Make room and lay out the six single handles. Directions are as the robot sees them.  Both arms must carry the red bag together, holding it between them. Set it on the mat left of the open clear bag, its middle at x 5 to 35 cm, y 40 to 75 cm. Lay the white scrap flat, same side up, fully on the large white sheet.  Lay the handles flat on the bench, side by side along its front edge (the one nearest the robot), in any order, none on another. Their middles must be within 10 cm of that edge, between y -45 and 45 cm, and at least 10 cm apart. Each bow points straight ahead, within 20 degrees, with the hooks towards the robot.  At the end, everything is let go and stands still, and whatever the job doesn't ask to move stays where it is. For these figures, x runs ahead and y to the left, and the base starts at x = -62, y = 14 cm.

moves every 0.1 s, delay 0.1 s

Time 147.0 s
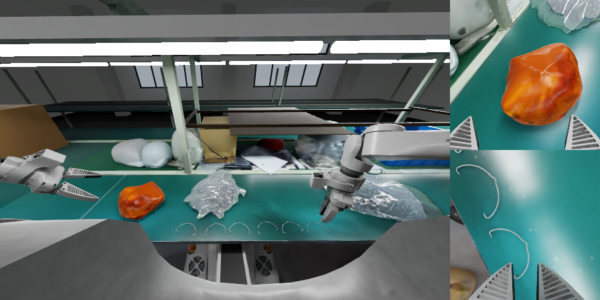C530 R605629333500600499543501590029e632523262 L361604349540581543551519416119e377518247 E500530

R501491501 L501505496
R501492500
R501492500
R501494499
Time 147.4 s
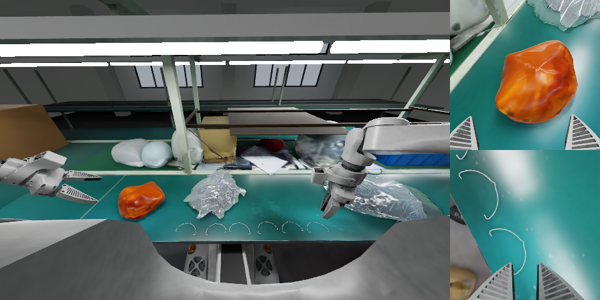C530 R605626333501600499544501590029e632522262 L361605348540581542551518416119e377517247 E500530

R501497499
hold
hold
hold
hold
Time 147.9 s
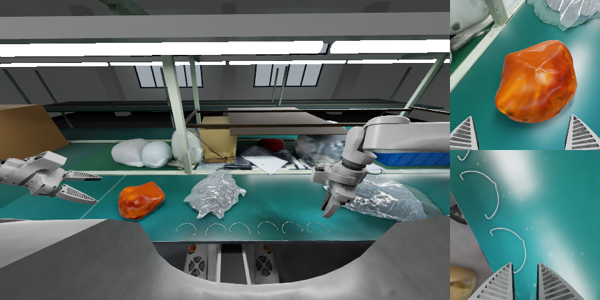C530 R605626333501600499544501590029e632522262 L361605348540581542551518416119e377517247 E500530

hold
hold
hold
hold
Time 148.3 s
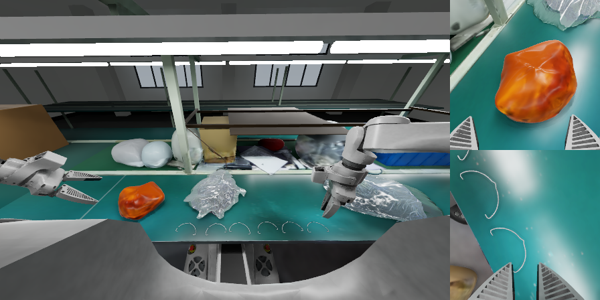C530 R605626333501600499544501590029e632522262 L361605348540581542551518416119e377517247 E500530

hold
hold
hold
hold
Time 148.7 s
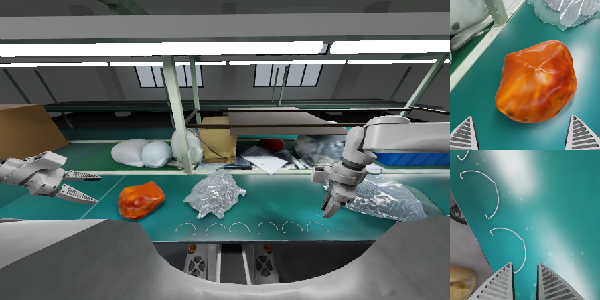C530 R605626333501600499544501590029e632522262 L361605348540581542551518416119e377517247 E500530

hold
hold
hold
hold
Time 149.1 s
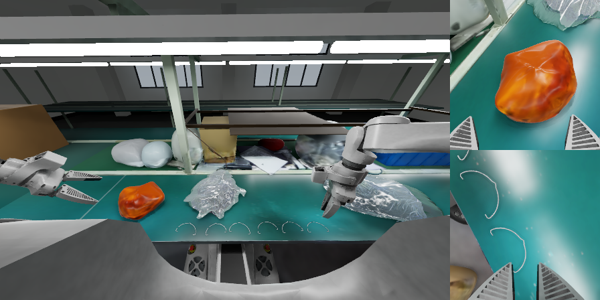C530 R605626333501600499544501590029e632522262 L361605348540581542551518416119e377517247 E500530

done
